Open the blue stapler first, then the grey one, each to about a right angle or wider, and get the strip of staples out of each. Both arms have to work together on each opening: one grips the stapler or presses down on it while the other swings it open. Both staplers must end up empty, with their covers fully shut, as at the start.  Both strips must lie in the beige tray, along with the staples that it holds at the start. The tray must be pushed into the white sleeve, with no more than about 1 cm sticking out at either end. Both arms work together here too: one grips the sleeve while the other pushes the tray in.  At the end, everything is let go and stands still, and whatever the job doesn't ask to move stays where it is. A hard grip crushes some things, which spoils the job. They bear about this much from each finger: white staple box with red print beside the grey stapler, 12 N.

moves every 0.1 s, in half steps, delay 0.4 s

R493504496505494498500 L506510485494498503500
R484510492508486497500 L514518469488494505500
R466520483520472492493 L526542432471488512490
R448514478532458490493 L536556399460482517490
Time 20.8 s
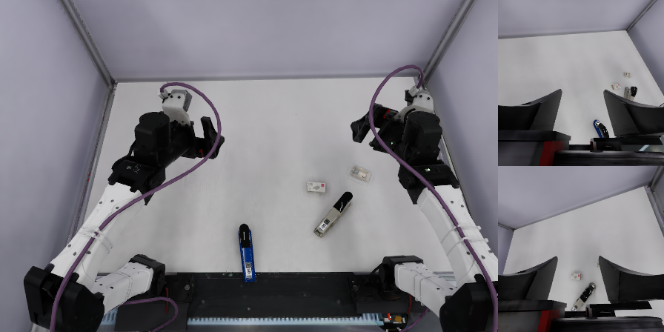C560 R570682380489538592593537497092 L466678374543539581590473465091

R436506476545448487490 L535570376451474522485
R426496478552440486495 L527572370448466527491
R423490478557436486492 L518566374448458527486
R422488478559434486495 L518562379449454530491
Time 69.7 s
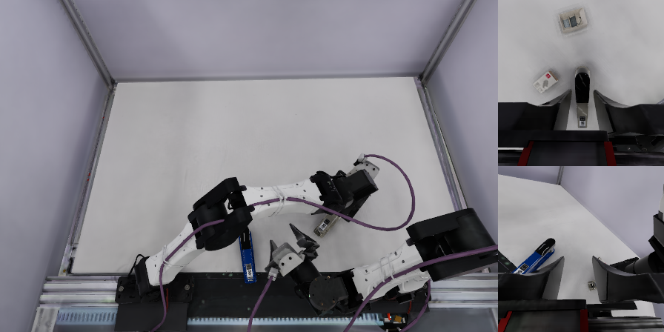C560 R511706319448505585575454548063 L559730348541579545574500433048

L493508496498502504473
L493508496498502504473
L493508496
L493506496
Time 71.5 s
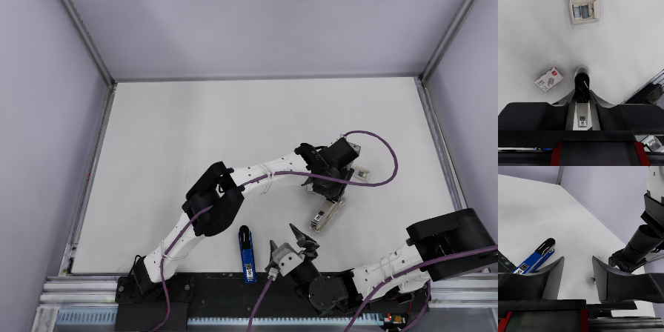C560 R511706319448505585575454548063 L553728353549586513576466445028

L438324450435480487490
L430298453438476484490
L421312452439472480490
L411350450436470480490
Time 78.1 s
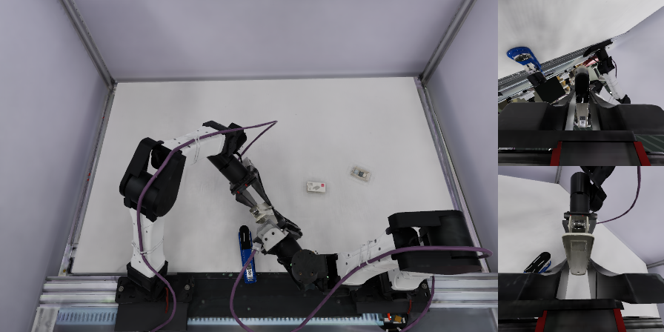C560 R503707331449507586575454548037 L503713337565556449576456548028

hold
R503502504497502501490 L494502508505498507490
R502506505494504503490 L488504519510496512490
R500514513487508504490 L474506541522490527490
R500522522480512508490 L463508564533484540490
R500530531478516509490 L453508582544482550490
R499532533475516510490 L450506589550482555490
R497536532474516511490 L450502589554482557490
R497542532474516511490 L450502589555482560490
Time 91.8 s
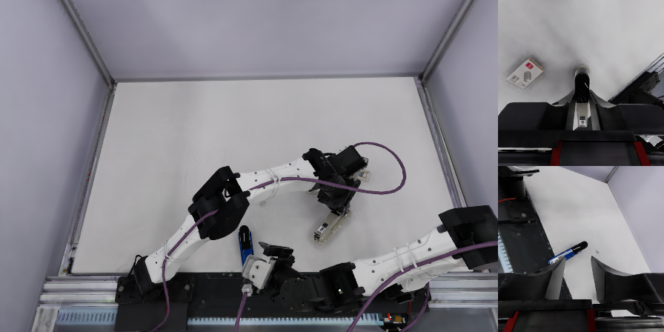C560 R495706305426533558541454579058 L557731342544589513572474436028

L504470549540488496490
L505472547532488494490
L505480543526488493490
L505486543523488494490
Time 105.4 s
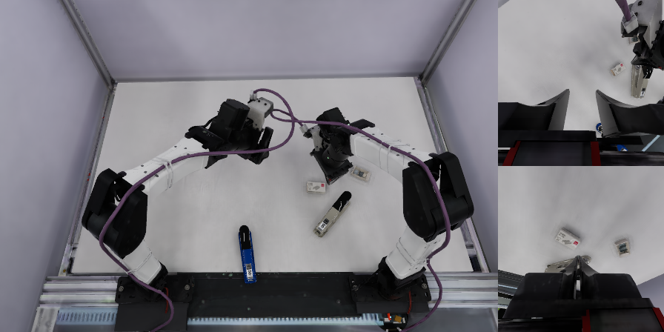C560 R553728366490597520592501540005 L505705379561563549570487430058

R585450531510584498496 L630520445529584465500
R583446536512582499496 L626518443527584465500
R580444541513582497496 L623512444528582463500
R570466538513572497495 L611506456527572465500
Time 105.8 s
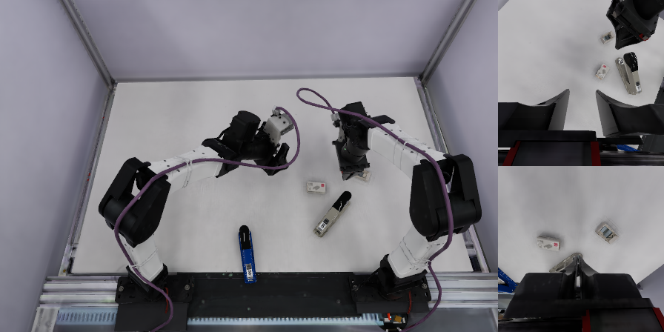C560 R565727368499598521600500502005 L521714375580552530541488410058

R561490534511562497496 L594504465525560465500
R541510526508542497496 L567498474519544472500
R527518525508528497496 L546494481514530478500
R517508524509516496496 L535478484511522483500
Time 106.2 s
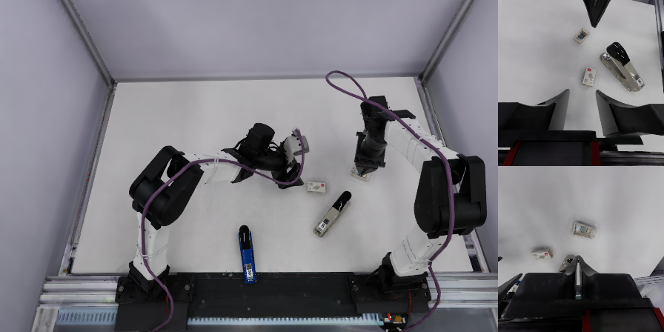C560 R576724371507597521594500467005 L534727368590543504509491401058

R514498521509512496495 L531464487510518485500
R515490519509510496496 L529462488507516486500
R515488519509510496496 L527466487506514488500
R514488516509510496496 L527466487504514488500
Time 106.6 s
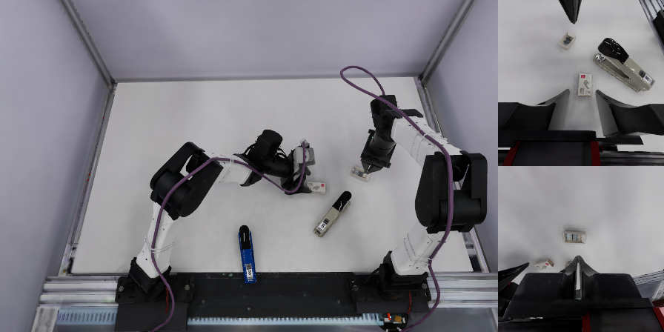C560 R580727372510598519589500455005 L539733367593537495497496400058

R515488515507510495496 L525468486504514488500
R513488514506508497496 L523472487503512490500
R511488510506506497496 L514482489501508494500
R506488510505504498496 L505494494
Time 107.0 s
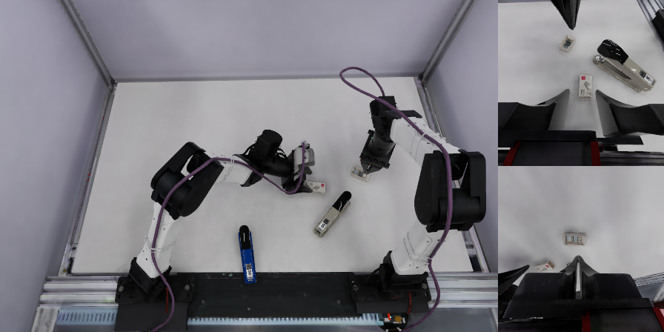C560 R580728373510597520589500454005 L540731367593536495495498400058

R502488510
R500490509
R498490508 L499504502
R498490508 L499504502
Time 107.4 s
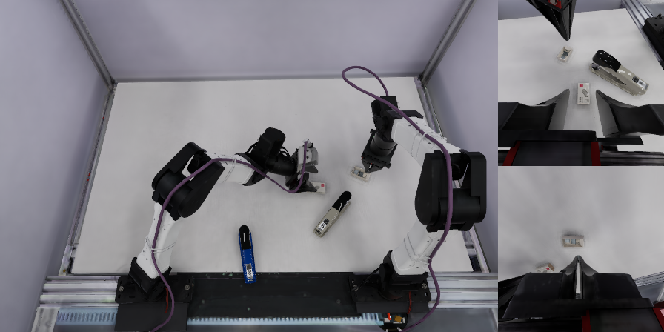C560 R582728374513597520587499451005 L543728365594531490489500401058

R499490506 L499504502
R499490506 L498504504
R498492504 L498504504
R499494502 L499502502
R498496499
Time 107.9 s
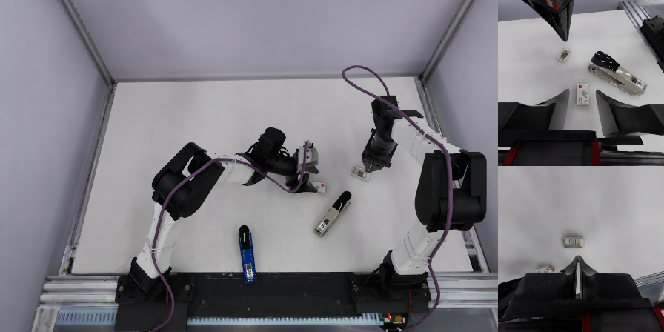C560 R582727374513597521587499450005 L543727365594531489489500401058

hold
hold
hold
hold
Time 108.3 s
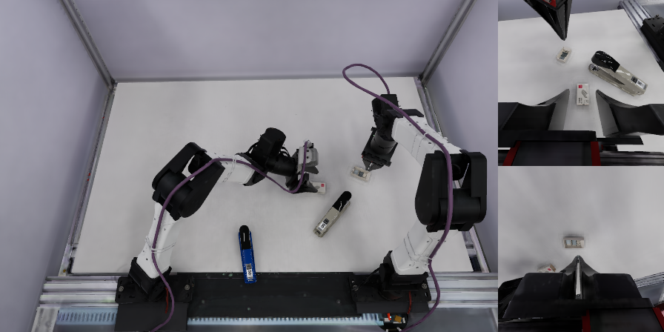C560 R582726375513597522587500450005 L543728365594531489489500401058

hold
hold
hold
hold
R500516500
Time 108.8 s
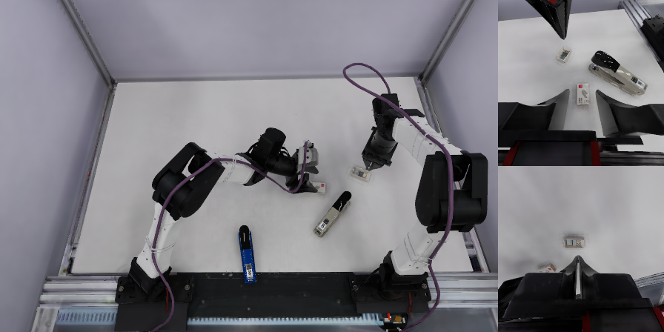C560 R582726375513597523587500450005 L543728365594531490489500401058

R502528501
R501540503
R502552501
R503560495493500501496
R503566495491500500495
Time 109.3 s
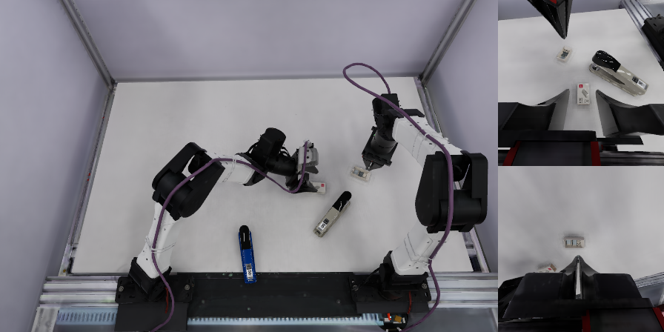C560 R582726376513596523587500450005 L543728365594532490490500401058

R504562493491500500496
R503558490491500500495
R503548490493500501495
R504544488493500501495
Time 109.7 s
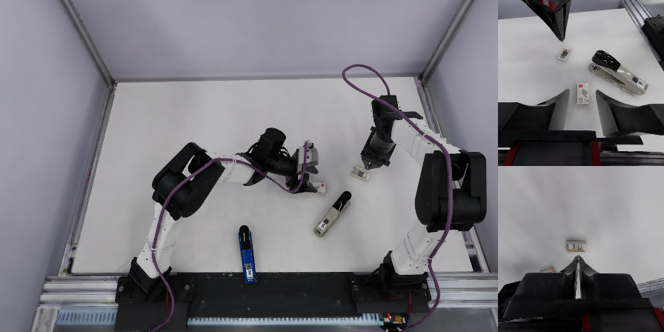C560 R582729377513596525587501450005 L543728365594532490490499401058

R505540487491500500496
R503538486491500500496
R504536484491500500514
R504536484491500500509
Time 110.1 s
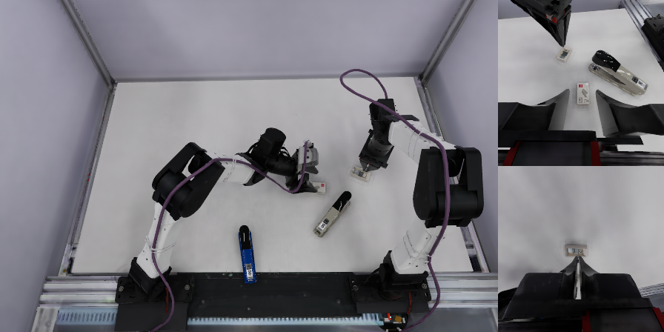C560 R582733378513596526587502450005 L543728365594532490490499401058

R503534481489500499508
R503534481488500501500
R504530484491500500500
R504520488493500501500
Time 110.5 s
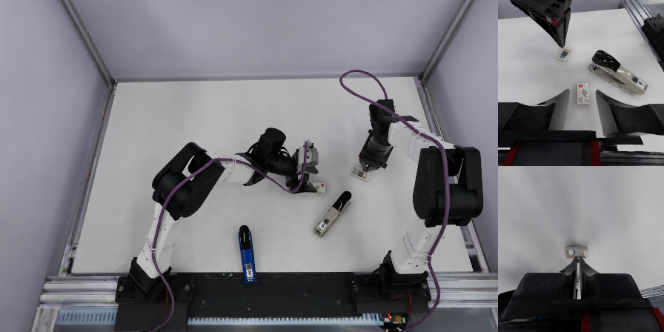C560 R582733378513596526587502450015 L543728365594532490490499401058

R502506496
R499498502
R498496504
R498474504
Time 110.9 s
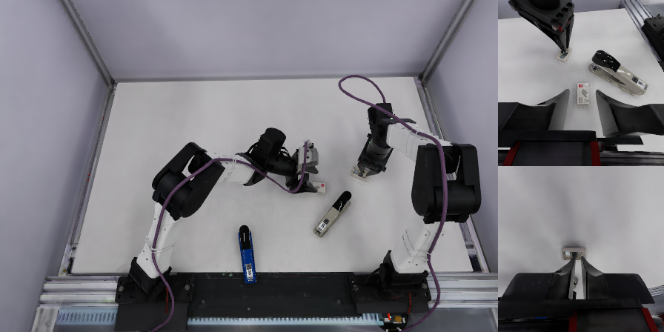C560 R582738376513597521586499450015 L543728365594532490490499401058

R498454504
R498436504512484504500
R496422507522468505500
R497428505535452507506
R496442503540442509506
R495466502542436510510
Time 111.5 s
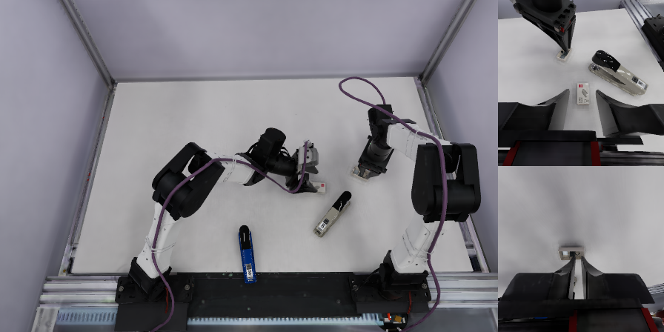C560 R582737375513597520587499451015 L543728365594532490490499401058

R492474512545432510506
R488472519549430510509
R487464525553428511505
R486460527555426511508
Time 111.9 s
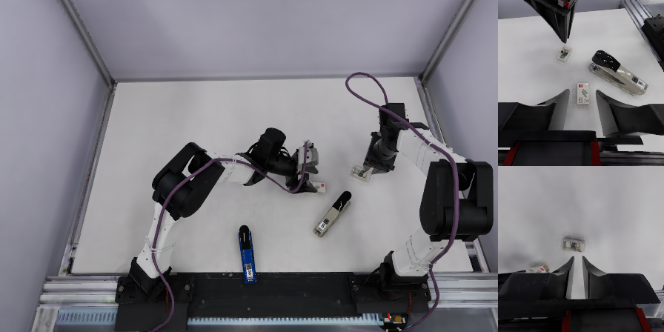C560 R583729374503593536595509471021 L543728365594532490490499401058

R484458526555426511505
R480460521555424511509
R476460519557424511506
R477458515557422511509
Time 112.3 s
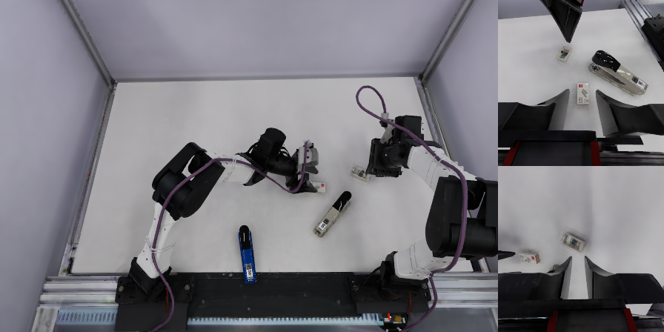C560 R584729373485586549599517501030 L543728365594532490490499401058

R476458512557422511506
R475458510556422513509
R472464506555422515506
R471470503551424515507
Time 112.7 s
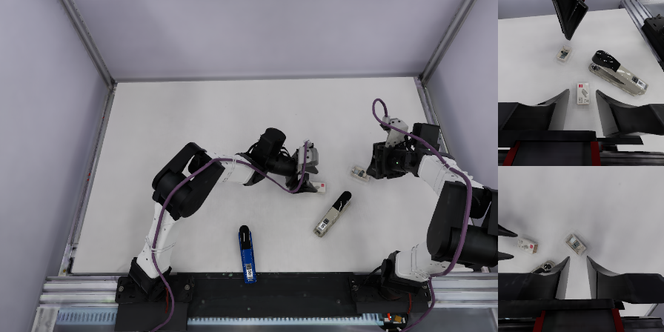C560 R584727374464574557592519534040 L543728365594532490490499401058

R471464503551424515500
R473474504546434515500
R475490501542444515500
R474506493528462515500
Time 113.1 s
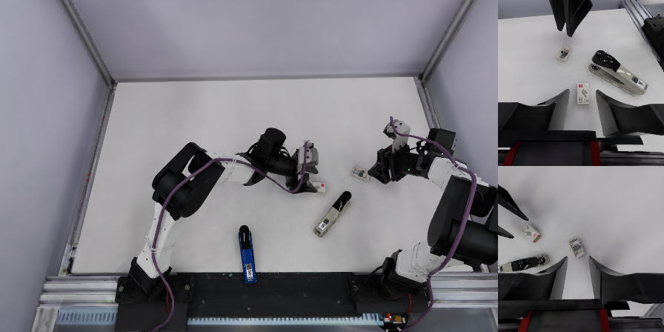C560 R584726374443559556576513564049 L543728365594532490490499401058

R476508494518476514500
R481492502514486512500
R482482504511492510500
R485478503508494511500
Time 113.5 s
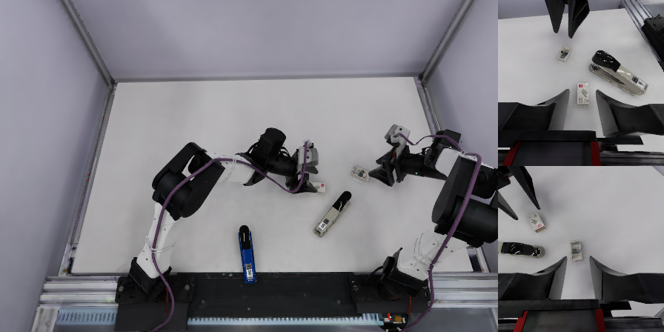C560 R583728375427549547556503583051 L543728365594532490490499401058

R485478503505496512500
R485478503505496512500
R486480502505496512500
R487482503503496511500
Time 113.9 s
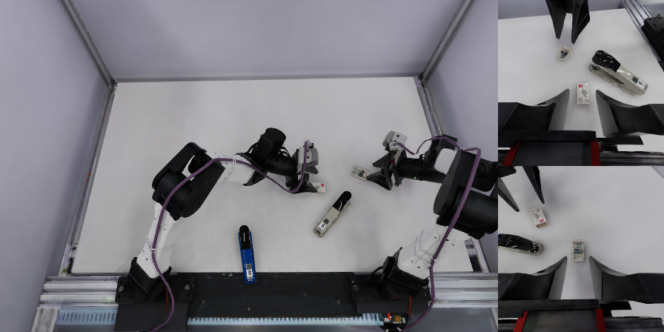C560 R582730374425547546552500585051 L543728365594532490490499401058

R490486502503498508500
R495490502
R497494501
hold
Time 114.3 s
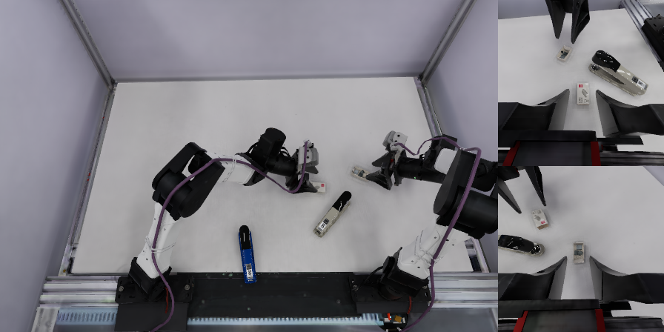C560 R581728375423544546551500586051 L543728365594532490490499401058

hold
hold
hold
R504516502 L501514498
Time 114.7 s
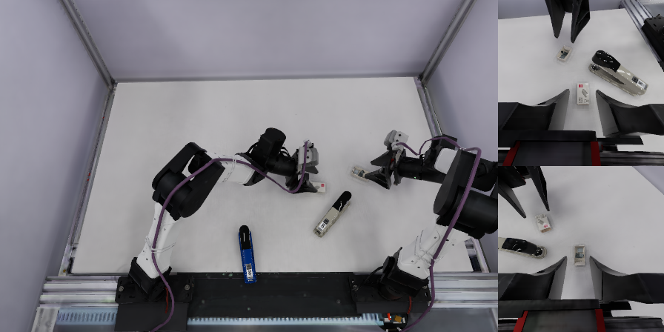C560 R580727375421542546550500586051 L543728365594532490490499401058

R504530502499498497500 L504528497
R504544505 L505540498501498498500
R506554505 L506552497
R508548506503496495500 L504564493
R508542506505496494500 L498570490495498504500
R506532505505498494500 L496564491495498506500
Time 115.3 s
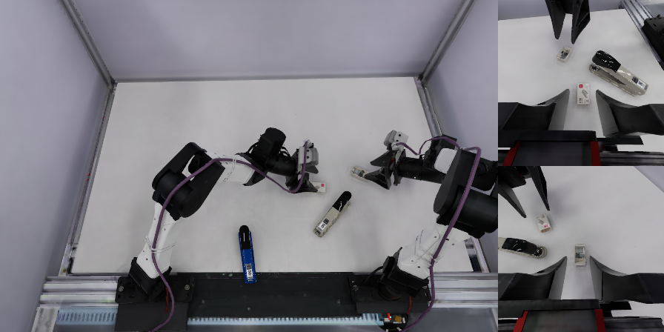C560 R580729374421542545550503586051 L543727365595531490490501401058

R506526505507498495500 L494556490495498506500
R506518505505500494500 L494552490495498506500
R504516500 L494550490495498506500
R503514499 L492550489495498506500
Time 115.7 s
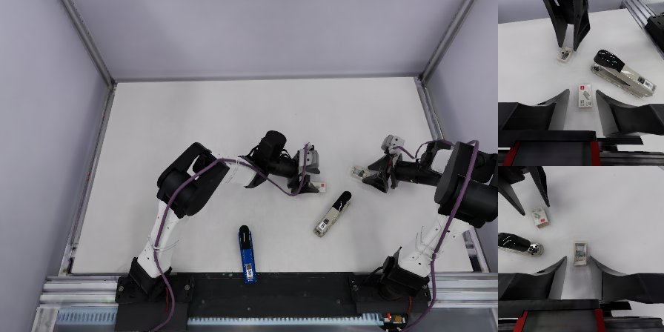C560 R580735375420542543549504587051 L545731366595529491490502401058

R502516496 L492550489495498506500
R501516494 L492550489495498506500
R501516494 L492552489495498506500
R499516493498500499496 L490552488494498508495
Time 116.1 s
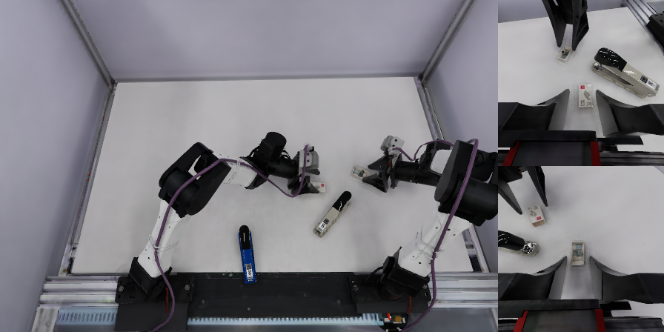C560 R581736376421542544549501587051 L545732366595529491490502401058

R500514491 L490552488494498508495
R500512491 L490550488494498508495
R501506494 L491548486494498508500
R502502496 L490544488494498508500
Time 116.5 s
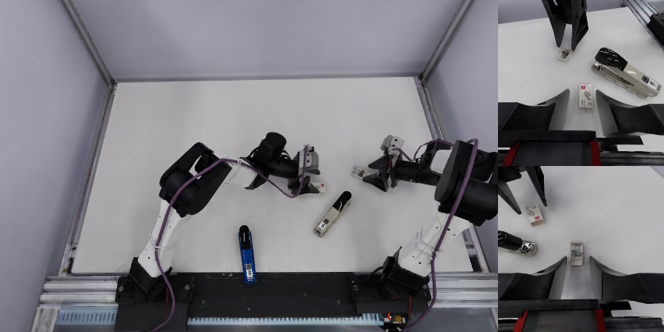C560 R581736376421542545549499587051 L545732366595529491490503401057

L493528492495498504500
R503500499501500498495 L498508499500498500495
R503500499501500498495 L500502500500500500495
R503500499500500500495 L500502500500500500495
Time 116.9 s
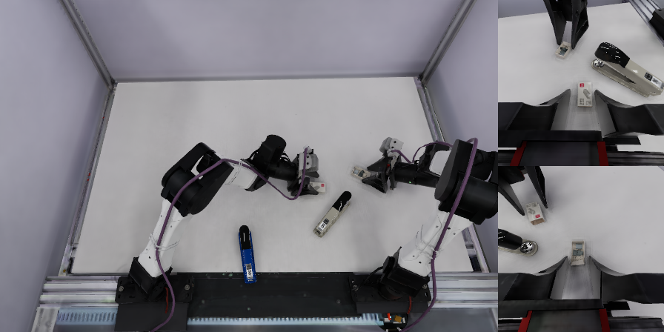C560 R581737375421542544549501587048 L544737365595531491490500400053

R503500499500500500495 L499502502499500502495
R500500500498500499495 L498502499499500502495
R498500499498500499495 L498502499499500502495
R498500499497500501495 L499502502499500502495
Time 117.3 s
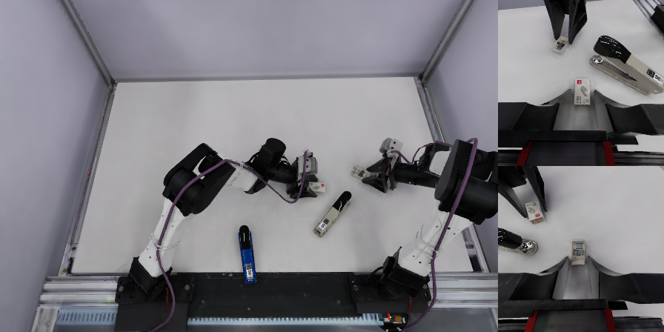C560 R581737375421542544549500587043 L544738364595531491491500400049

R498498499499500502495 L499502502499500502495
R498498499499500502495 L499502502499500502495
R497498501499500502495 L499502502499500502495
R497498501500500500495 L499502502500500500495
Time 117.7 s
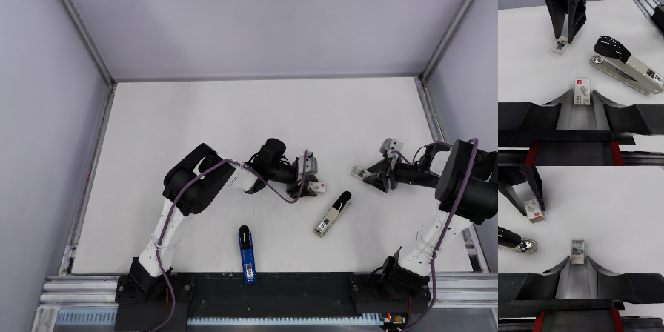C560 R581738375421543544549499587037 L544738364595531491491500400042

R499498502500500500495 L499502502500500500495
R499498502500500500495 L499502502500498500495
R499498502500500500495 L498502504500498500495
R499498502500500500495 L498502504500498500495
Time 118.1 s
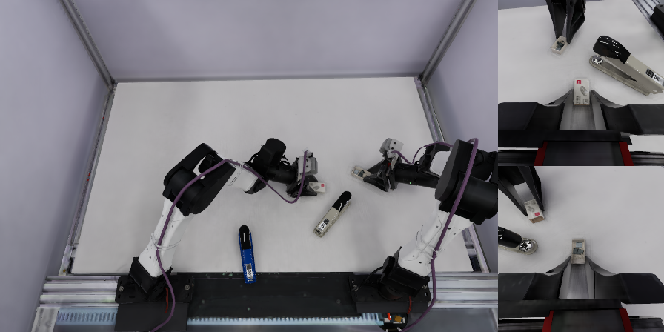C560 R581738375421543544549500587031 L544738364595531491490500400036

R499498502500500500495
R499498502500500500507
L500502500500500500507
hold
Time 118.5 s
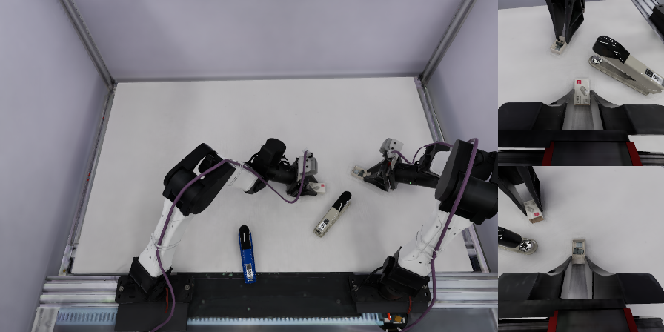C560 R581738375421543544549500587029 L544738364595531490490499400033

hold
hold
hold
hold
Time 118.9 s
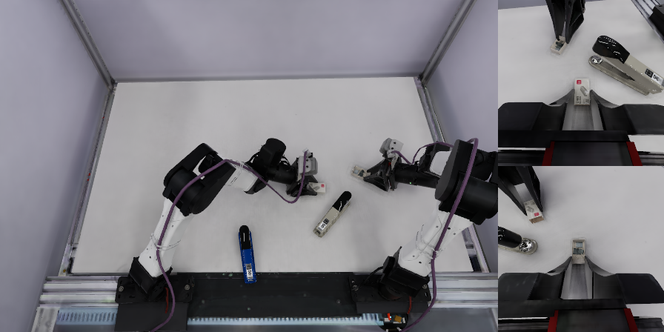C560 R581738375421543544549500587029 L544738364595531490490500400033

hold
L499484502
L499468502
L494464533499504502500
L492460563499506502500
L488462593502510501500
L482468612502514496500
R500480500 L480484587499518497500
R500462500 L485492555496520498500
R473452504499498497500 L493494514496520498500
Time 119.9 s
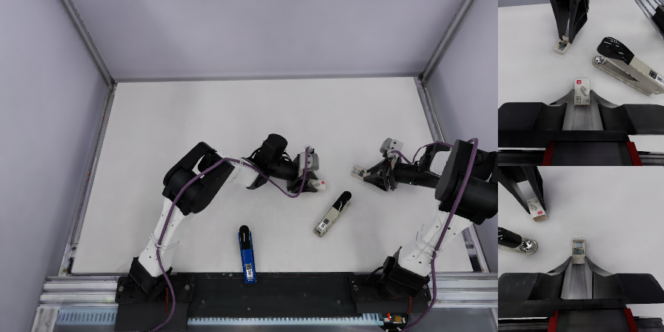C560 R581738375421543544549501587029 L544735371594533491491500400033

R447446511499498493500 L502490496498518495500
R420464515497496492500 L504490488501514494500
R403488513494496490500 L505494487498512495500
R422514512492502494500 L504496488498510495500
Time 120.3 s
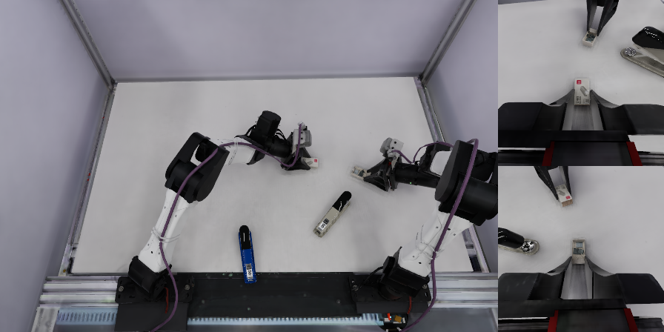C560 R581735375421543544550501587029 L540738387593534490489499401033

R445524515492506494500 L504498488497508496500
R467524521498510495500 L503500490497508496500
R474524525503508495500 L501502489497506496500
R478526520504508497500 L501502489497506496500
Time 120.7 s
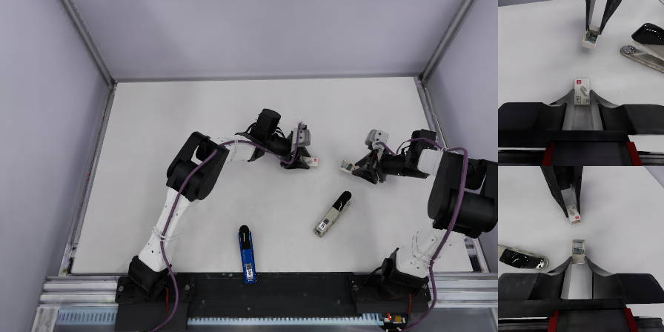C560 R566730376420547538543500590029 L541738387593533487486500401033

R477526518 L501504489496506498500
R487526511 L501504489496506498500
R496522507 L500504491
R500516504 L500504491
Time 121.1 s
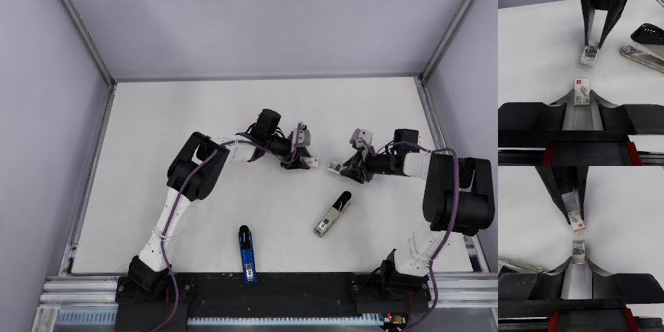C560 R561732378422548540546500589029 L541738387594532487485501401033

R500516500 L500504491
R499518497 L500504491
R500518496 L497504492
R500516496 L497504492
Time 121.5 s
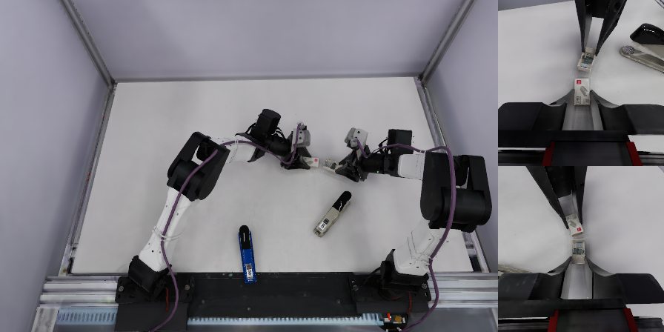C560 R559733380423548541547500588029 L541738386594532486485501401033

R499510497 L499502493
L499502493
L498504495
L498504495
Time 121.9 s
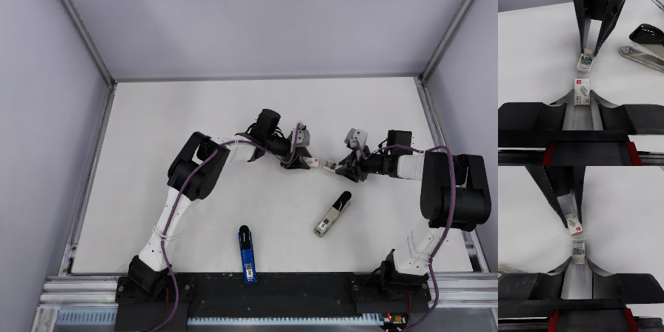C560 R559735380423548542548500588029 L541738386594531485484501401033

L497502496
hold
hold
R494504508498498499490
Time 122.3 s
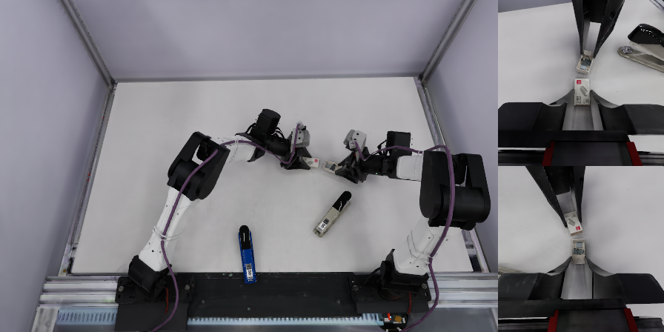C560 R559735380423548542548499588029 L541738386594531484483501401033

R489508517
R485510517
R485504521
R485500519
R485500517
R487500516
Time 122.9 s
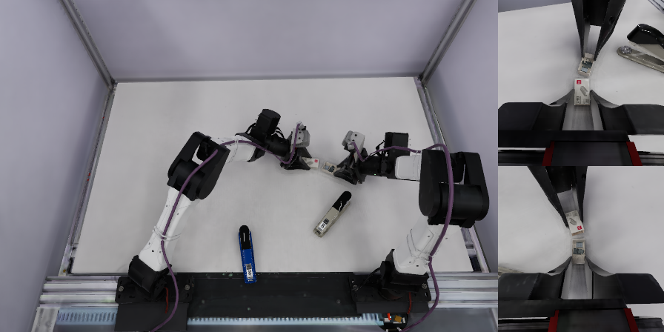C560 R558737380422549540546501589028 L541738386594531484483501401033

R489500512
R493502510
R495502506500498500490
R496504503498494499490
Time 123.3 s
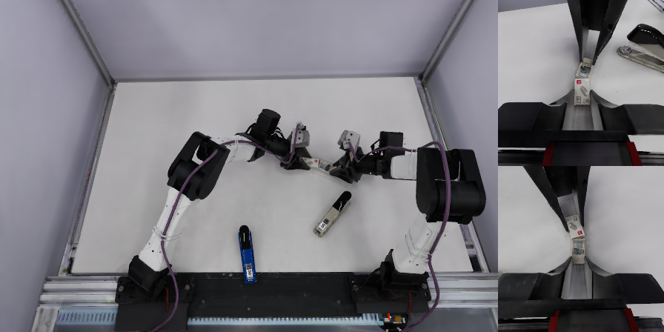C560 R555737381422548540546500589028 L541738386594531484483501401033

R499504497498490499490
R499502497498484499490
R502502496498476499490
R501502498498472499490
